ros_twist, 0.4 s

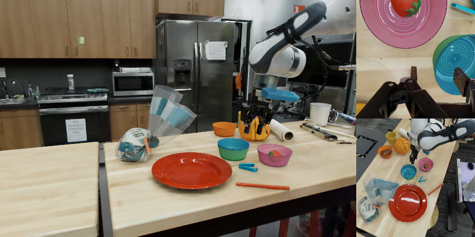R 485 -100 97, 7 16 -99, 27 95 17, 55. Camera -63 645 373, 79 -57 -24, -59 -81 -1

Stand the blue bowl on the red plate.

twist: {linear: {x: 0.021, y: 0.007, z: -0.023}, angular: {x: 0.04, y: -0.02, z: 0.02}}
gripper: {position: 0.055}
